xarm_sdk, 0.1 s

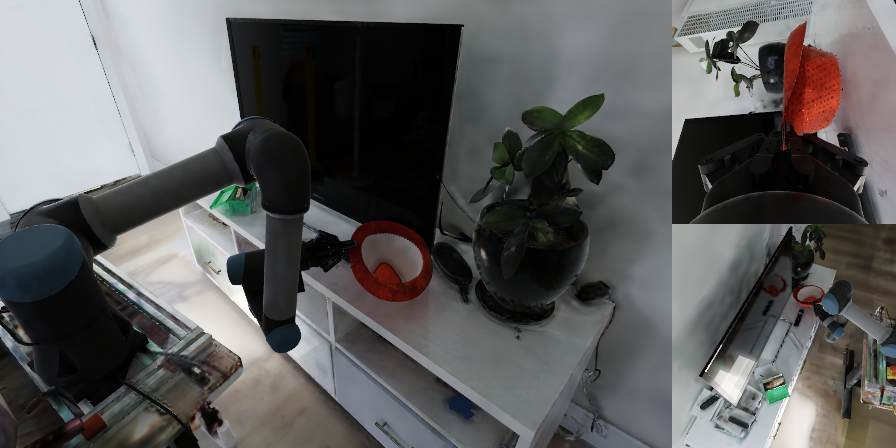R 511 -262 333, 63 -78 6, 11 2 -99, 4. Camera -174 -625 882, 74 43 -53, 47 -88 -5
arm.set_servo_cartesian([511.1, -262.1, 332.6, -86.6, 5.8, -140.6])
arm.set_gripper_position(39)

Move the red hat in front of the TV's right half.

arm.set_servo_cartesian([507.4, -277.7, 327.6, -87.4, 4.8, -142.0])
arm.set_gripper_position(0)
